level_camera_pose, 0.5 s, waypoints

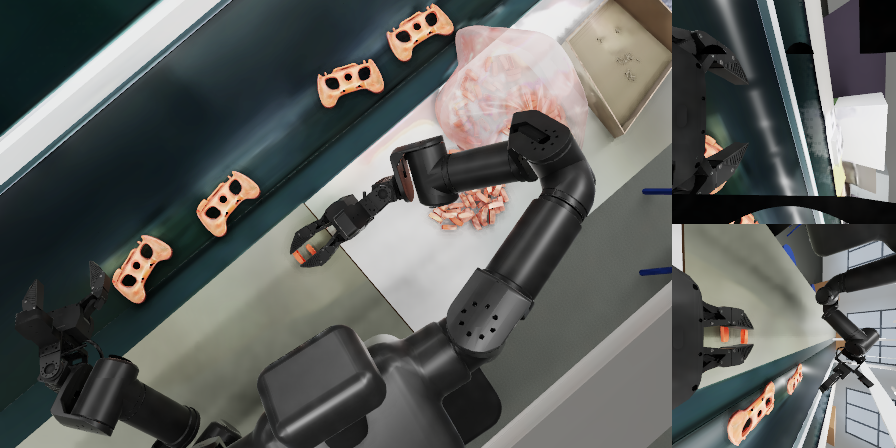R -74 1310 -8, -68 49 -54, -63 -1 78, 30. L -548 1239 -32, -28 60 75, 94 3 33, 108. Camera 1350, 0 100 5, 100 0 0
R481828248432549446437499578030 L363810242472560575594503533108

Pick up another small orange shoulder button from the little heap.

R482832247430540441436500576024
